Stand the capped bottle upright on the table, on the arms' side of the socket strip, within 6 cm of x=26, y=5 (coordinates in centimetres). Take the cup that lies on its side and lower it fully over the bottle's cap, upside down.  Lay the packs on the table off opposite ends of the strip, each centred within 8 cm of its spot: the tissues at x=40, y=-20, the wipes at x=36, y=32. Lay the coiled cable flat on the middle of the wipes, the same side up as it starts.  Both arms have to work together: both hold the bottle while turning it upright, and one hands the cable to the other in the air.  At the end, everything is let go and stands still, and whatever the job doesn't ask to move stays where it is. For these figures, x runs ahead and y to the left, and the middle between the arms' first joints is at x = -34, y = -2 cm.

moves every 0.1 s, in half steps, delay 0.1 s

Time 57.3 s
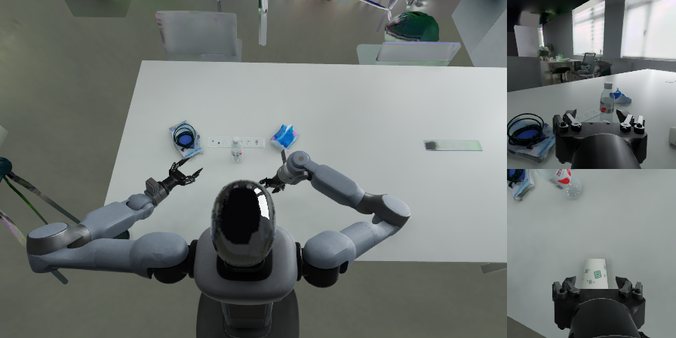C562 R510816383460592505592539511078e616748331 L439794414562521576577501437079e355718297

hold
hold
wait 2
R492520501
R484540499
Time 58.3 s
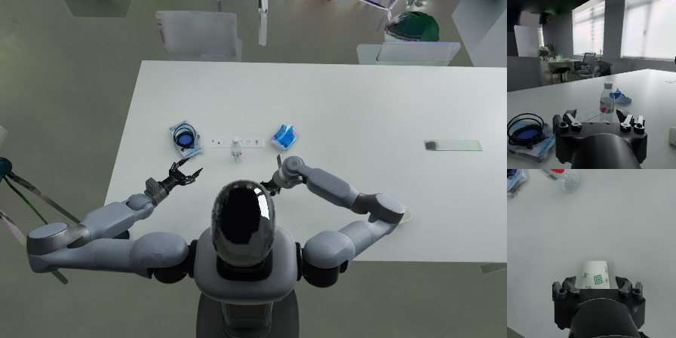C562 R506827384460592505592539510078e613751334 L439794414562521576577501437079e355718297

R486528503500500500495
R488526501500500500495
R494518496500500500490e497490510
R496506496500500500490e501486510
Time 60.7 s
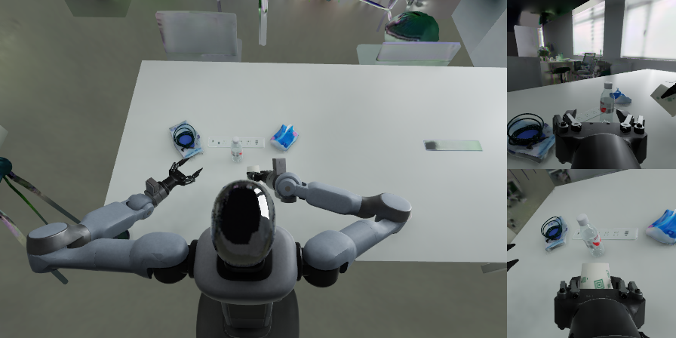C562 R497800403459568561591530528058e616746332 L439794414562521576577501437079e355718297

R476468524544500503500
R476466528544500503500e485546487
R476470526542502505500e481550487
R480470532542504505500
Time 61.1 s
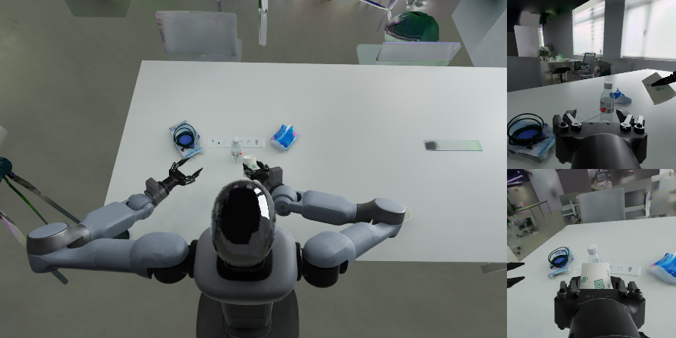C562 R493790411459542581591521536058e614752331 L439794414562521576577501437079e355718297

R481472536544504503500
R483474537544504503500
R481476542544504503500
R480476550544504503500e458550503
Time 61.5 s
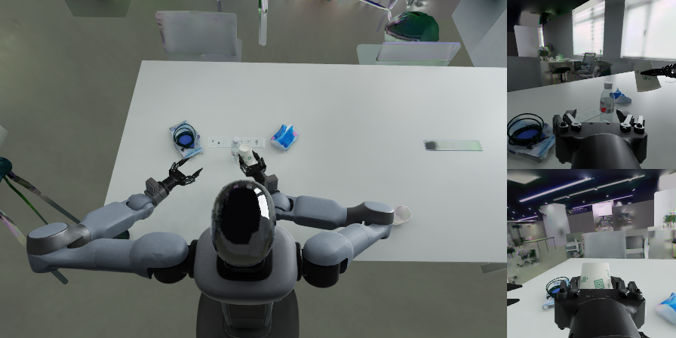C562 R488781419460510591591511539058e609760332 L439794414562521576577501437079e355718297

R475480564544504503500e447554510
R474484576542506503500
R472494586526504500500
R471508590512504499500
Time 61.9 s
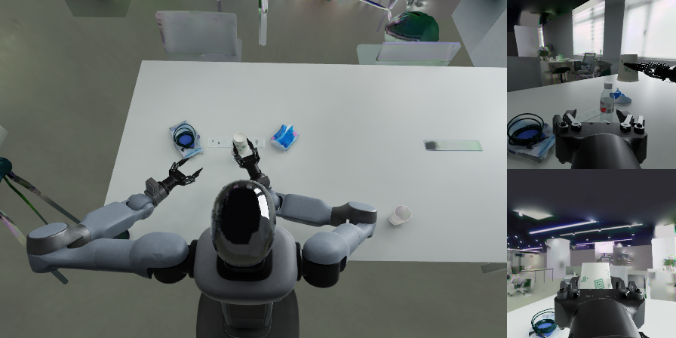C562 R482775431461481590592501540058e598769335 L439794414562521576577501437079e355718297

R480500578508504499500e452520524
R480506558e461518513
R494510531
R499508510
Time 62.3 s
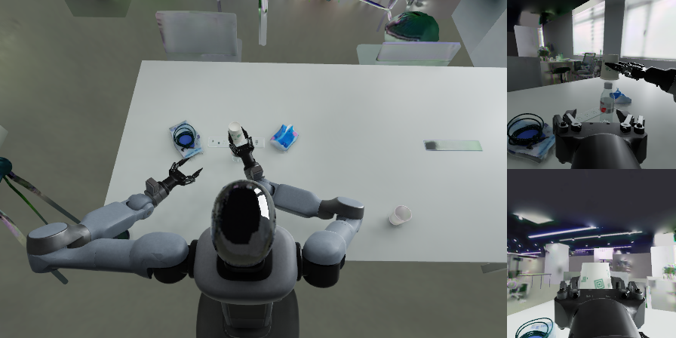C562 R477775445463477590592499538058e589772340 L439794414562521576577501437079e355718297

hold
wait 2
R500522502
R498542502
R498562500
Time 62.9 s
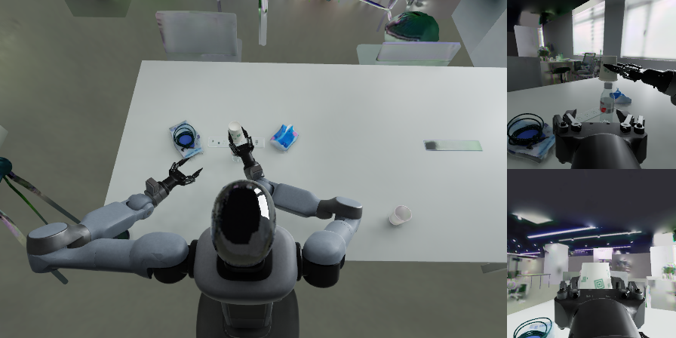C562 R477777446463476590593499538058e588773340 L439794414562521576577501437079e355718297

R496570498
R498570498
R500566500e478534474
R500556500e480534471
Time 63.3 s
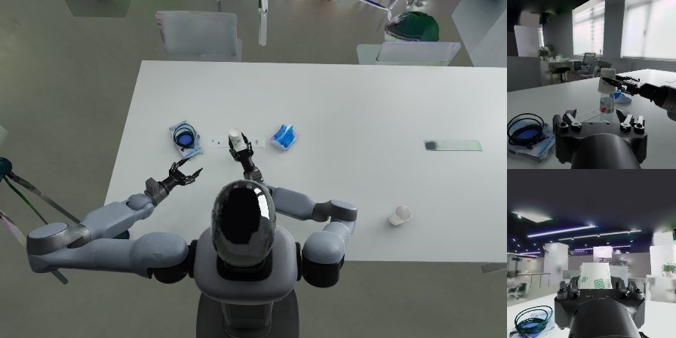C562 R476789446463476590592499538058e584777339 L439794414562521576577501437079e355718297

R504550500
R502536500
R500528500
R500516498500498500509
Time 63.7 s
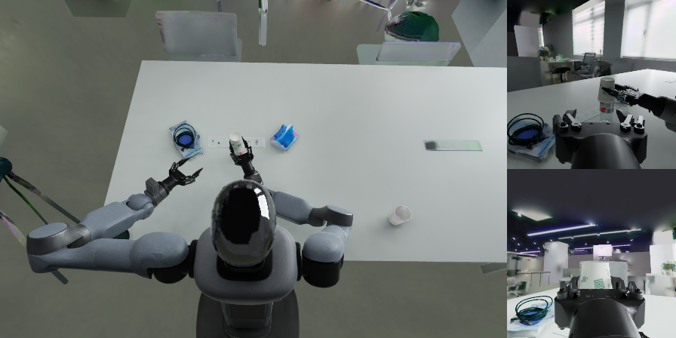C562 R477797446463477590593499538058e581781335 L439794414562521576577501437079e355718297

R498510496e497510488
R500506498e497508490
R502506500
hold
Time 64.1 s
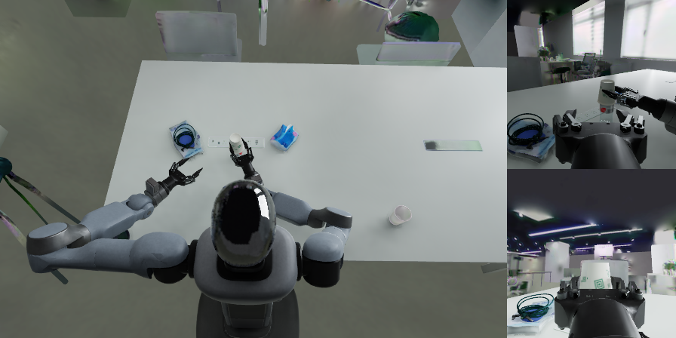C562 R477799446462477590592499539059e581782334 L439794414562521576577501437079e355718297

R500500498500500500514
R498500498
R498500500500500500496
R500500500500500500491
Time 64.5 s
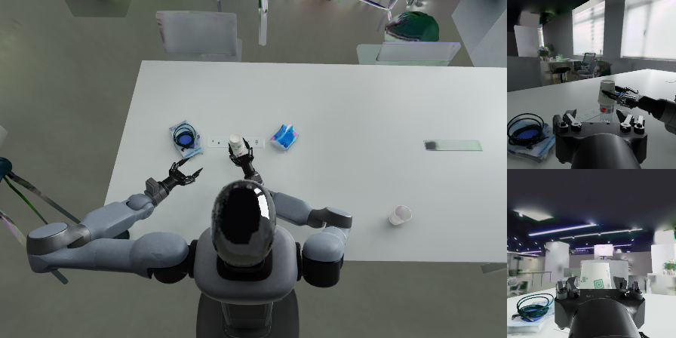C562 R477799446462477590592499539069e581783334 L439794414562521576577501437079e355718297

R500500500500500500494
Re495512486
Re495512484
hold
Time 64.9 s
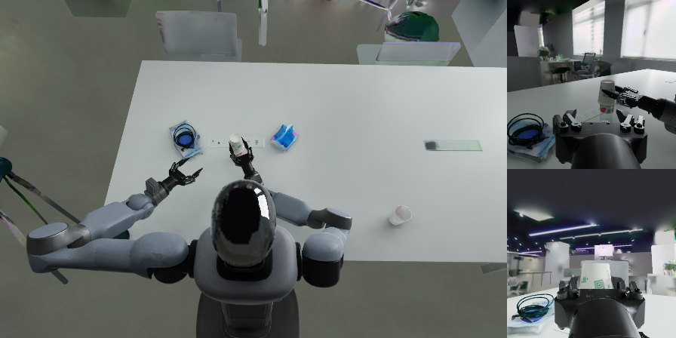C562 R477799446462477590592499539061e580783333 L439794414562521576577501437079e355718297

R500500500500500500522
R500498500500500500522
R500498500500500500516
R500498500500500500505
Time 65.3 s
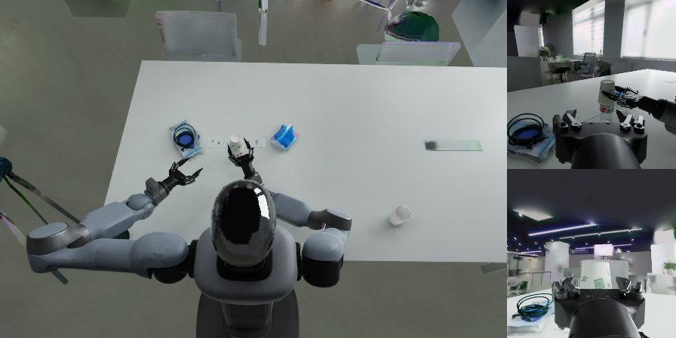C562 R477799446462477590592499538081e580784332 L439794414562521576577501437079e355718297

hold
hold
hold
R508500479
R517500461
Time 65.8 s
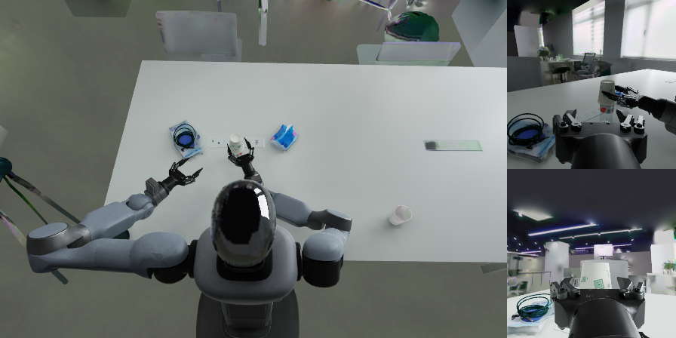C562 R477799445462477590592499538083e581784331 L439794414562521576577501437079e355718297

R529504434
R532502417e545510434
R533504409e546510424
R537502411
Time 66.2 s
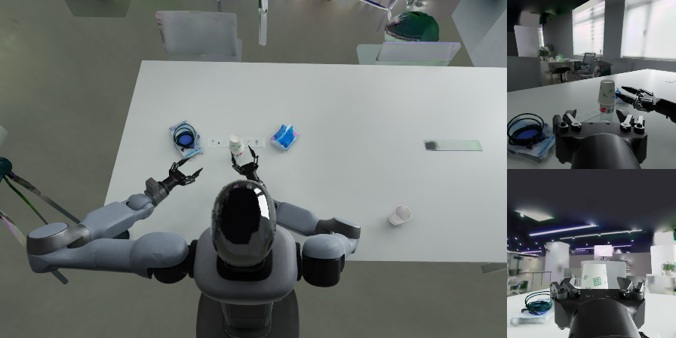C562 R483799432462477590592498539083e588784323 L439794414562521576577501437079e355718297

R531498433
R520498450
R508498473e508502475
R501502488e501506484
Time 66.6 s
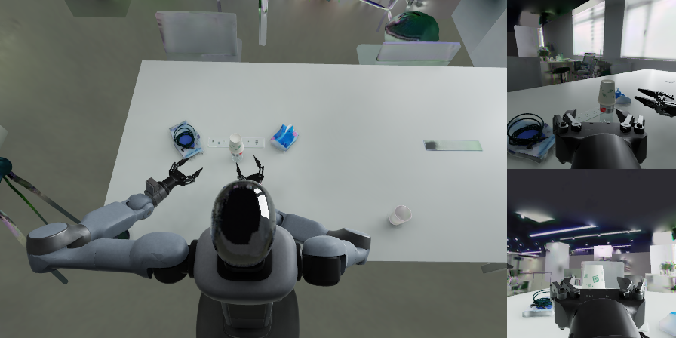C562 R488799420462477590592499538083e595784314 L439794414562521576577501437079e355718297

hold
hold
hold
hold
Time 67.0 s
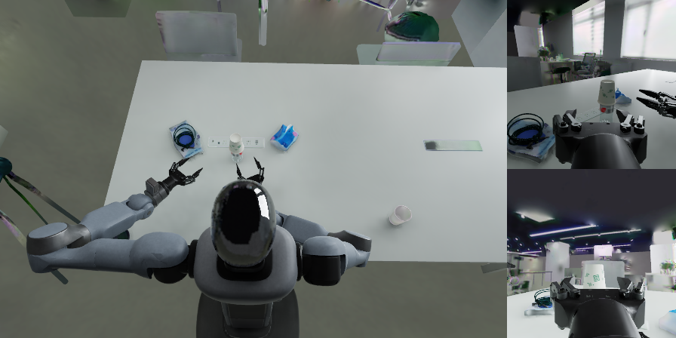C562 R488799419462477590592499538083e595785312 L439794414562521576577501437079e355718297

hold
hold
hold
hold
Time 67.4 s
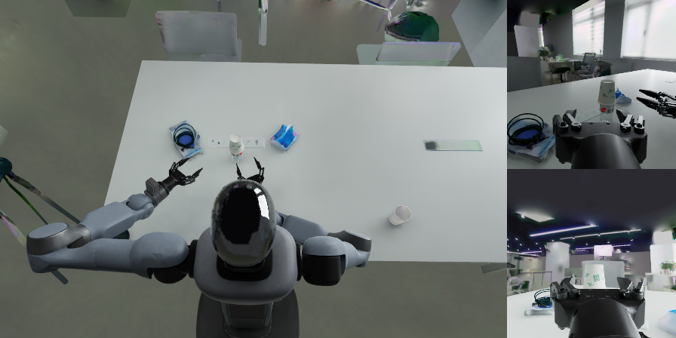C562 R488799419462477590592499538083e595785312 L439794414562521576577501437079e355718297

hold
hold
hold
hold
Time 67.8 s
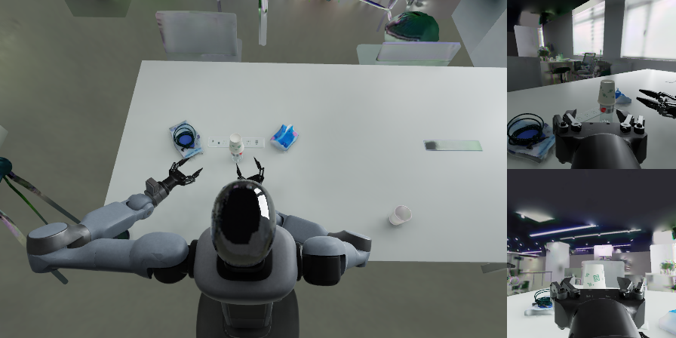C562 R488799419462477590592499538083e595785312 L439794414562521576577501437079e355718297

hold
hold
hold
hold
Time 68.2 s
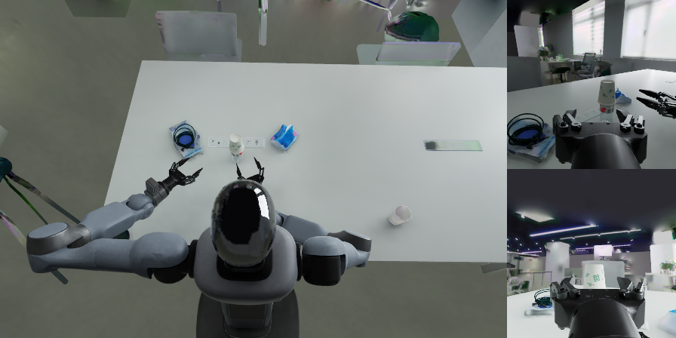C562 R488799419462477590592499538083e595785312 L439794414562521576577501437079e355718297

done
